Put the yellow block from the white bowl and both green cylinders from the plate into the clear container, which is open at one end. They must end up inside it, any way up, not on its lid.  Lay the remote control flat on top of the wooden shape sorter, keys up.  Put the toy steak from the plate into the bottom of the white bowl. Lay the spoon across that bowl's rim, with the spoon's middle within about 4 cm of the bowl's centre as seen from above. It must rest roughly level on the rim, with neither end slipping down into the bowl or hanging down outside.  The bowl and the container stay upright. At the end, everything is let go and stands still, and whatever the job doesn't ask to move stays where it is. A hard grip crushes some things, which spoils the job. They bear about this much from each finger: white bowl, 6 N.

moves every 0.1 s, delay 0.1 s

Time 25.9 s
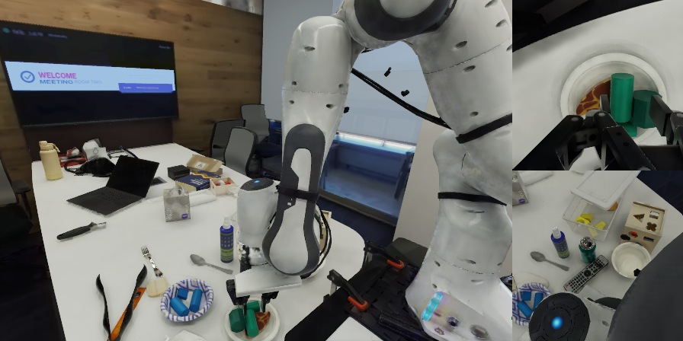C519 R506637368500600501402500478044e550472357

R496537500
R494539501
R493536502
R493533502
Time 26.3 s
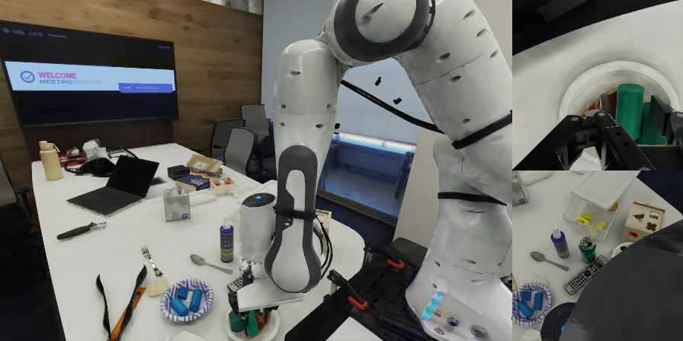C519 R507646368501600501402501478044e544478357

R493524502
R493515502
R493508502
R493504501
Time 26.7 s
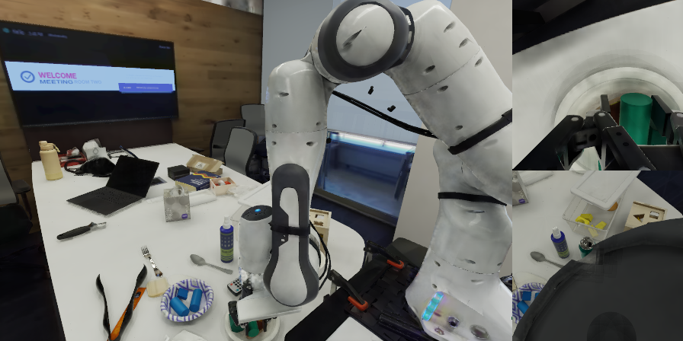C519 R507652368501600502402501478044e540484358

R494502501
R495502501
R498502501499500500460
R500502500499500500460
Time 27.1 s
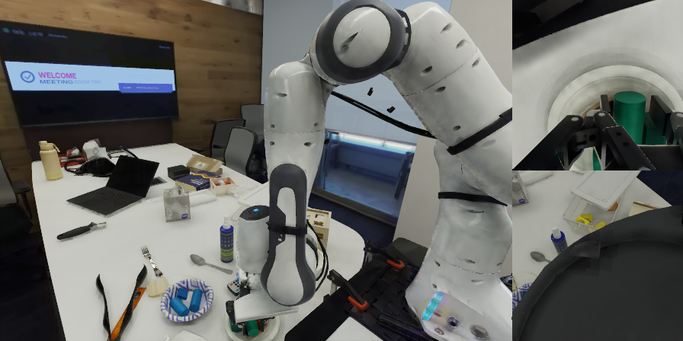C519 R505652368500600501402500479042e539485359

R501502500499499500460
R501501500500499500470
R501501500500499500472
R501501500500499500472
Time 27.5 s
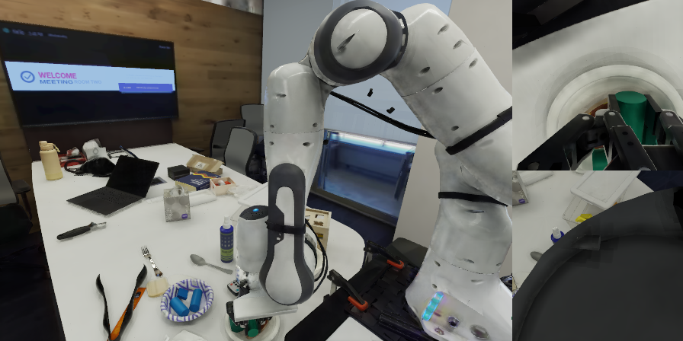C519 R505653368500600500402500480029e539485360

R501501500500499500472
hold
hold
hold
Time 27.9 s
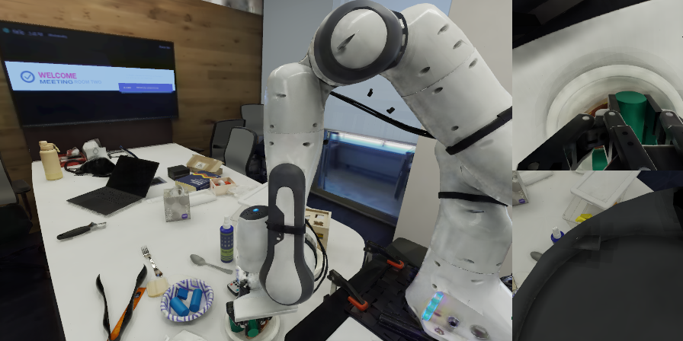C519 R505653368500600500402500479029e540485360

hold
R501494500
R501487500
R501475500
R501462500
R502457500
R505456499
R507464499
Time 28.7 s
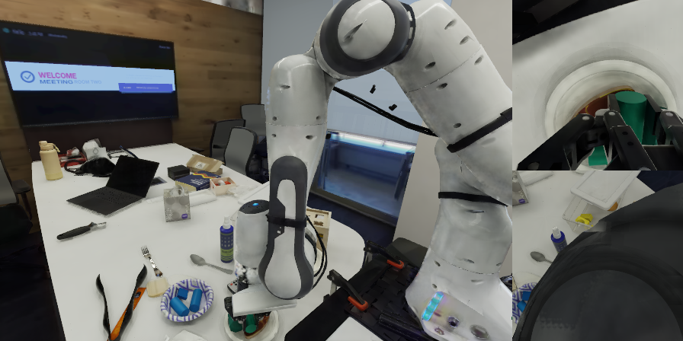C519 R503648368498600500402498479029e542482360

R509473499
R510481500
R510486500
R509487500
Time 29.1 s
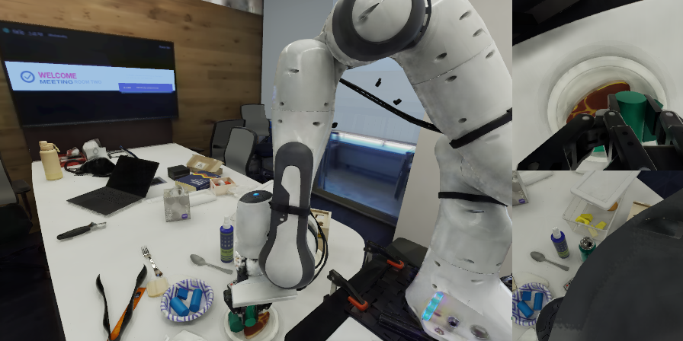C519 R503643368498600500402498479029e545477359

R506488500
R503490499
R501493499
R500497499
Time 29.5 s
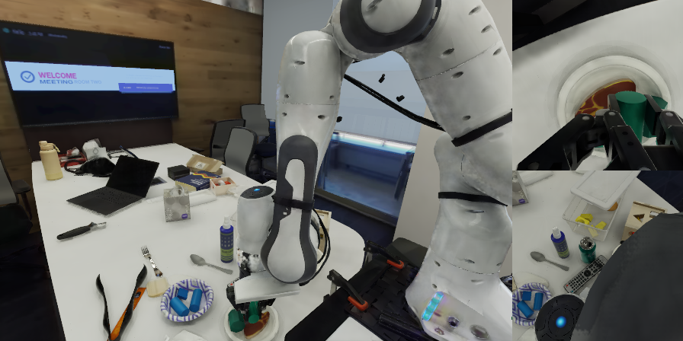C519 R505640368500600500402500479029e547474359

hold
R499503500
R499503501
R499503500
R499503500
R499503500
R499503500
R499503500
R499503500
R498503500
R498502500
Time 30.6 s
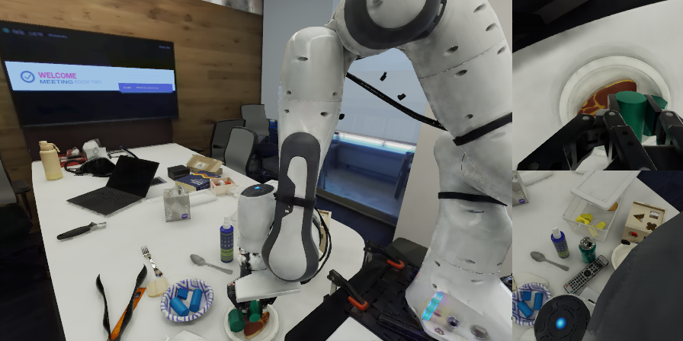C519 R506640368500600500402500478029e548474358

R497502500
R496501500
R496501500
R497501500
hold
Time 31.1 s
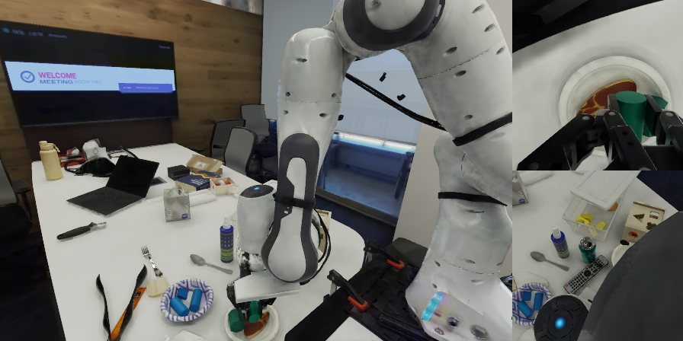C519 R505640368500600500402500479029e547474358

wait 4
R501495508500501499490
R502490516499503499490
R504483528498506498490
R506477538498508496490
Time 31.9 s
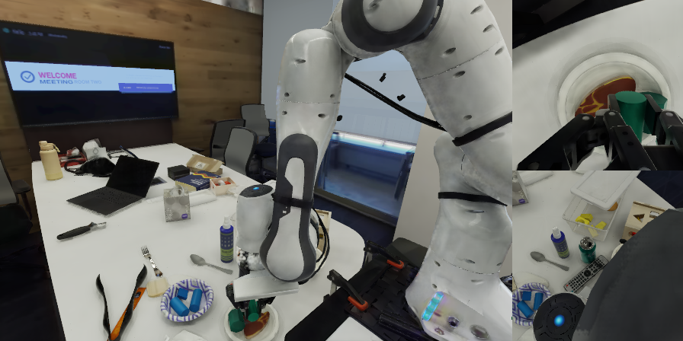C519 R505640370500600500402500480029e548474359

R508471543497509495490
R508468544497508495490
R509467542496507496490
R510468541496506496490
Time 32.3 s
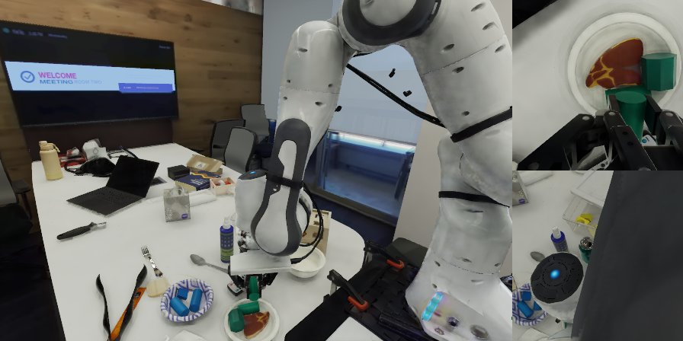C519 R505634384503600499400503493029e552470365

R510470541496506495490
R510471541496506495490
R509472541496506495490
R510473541496506495490
